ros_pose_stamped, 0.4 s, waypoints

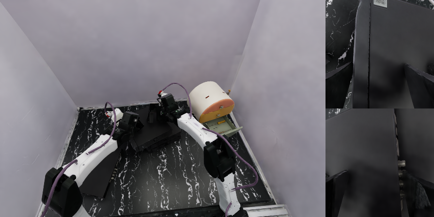R 495 -6 161, 59 51 -62, 30 -86 -42, 86. L 429 128 166, 75 18 -64, 48 -81 33, 87. Camera -48 -33 873, 65 -2 -76, -7 -100 -3
right_pose: {position: {x: 0.4953, y: -0.0062, z: 0.1607}, orientation: {x: -0.898, y: -0.064, z: -0.349, w: 0.259}}
right_gripper: {position: 0.0863}
left_pose: {position: {x: 0.4289, y: 0.1276, z: 0.1665}, orientation: {x: 0.853, y: 0.305, z: 0.421, w: 0.043}}
left_gripper: {position: 0.0875}

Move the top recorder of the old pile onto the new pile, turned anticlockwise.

right_pose: {position: {x: 0.5022, y: -0.0178, z: 0.1727}, orientation: {x: -0.877, y: -0.092, z: -0.352, w: 0.313}}
right_gripper: {position: 0.0842}
left_pose: {position: {x: 0.4658, y: 0.0848, z: 0.1960}, orientation: {x: 0.826, y: 0.303, z: 0.468, w: 0.086}}
left_gripper: {position: 0.0837}
